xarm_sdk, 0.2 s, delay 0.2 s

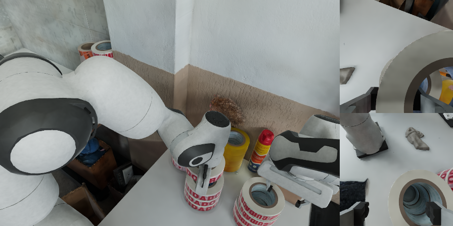R 306 -265 219, -27 10 -96, 37 93 0, 77. L 334 -5 191, 2 5 -100, 100 1 2, 36. Camera -126 -6 873, 73 19 -66, 26 -97 0
right.set_servo_cartesian([305.8, -265.5, 219.1, -179.8, -16.8, 158.2])
right.set_gripper_position(836)
left.set_servo_cartesian([333.6, -5.3, 190.9, 178.9, -2.7, 90.6])
left.set_gripper_position(397)

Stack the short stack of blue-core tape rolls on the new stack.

right.set_gripper_position(850)
left.set_servo_cartesian([314.2, -23.2, 167.4, 179.9, -2.9, 95.2])
left.set_gripper_position(0)
